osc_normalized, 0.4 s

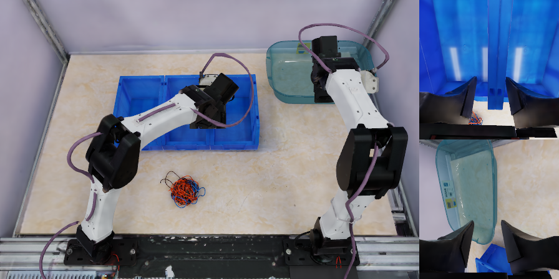R 445 -352 175, 41 -52 -75, -86 4 -51, 55. L 380 6 82, 53 3 -85, 1 -100 -3, 56. Camera -163 -28 950, 49 3 -87, 0 -100 -3

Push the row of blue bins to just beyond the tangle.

[0.000, 0.000, 0.000, 0.000, 0.000, 0.000, -0.27, -0.017, 0.002, 0.074, -0.002, -0.003, 0.010, -0.57]
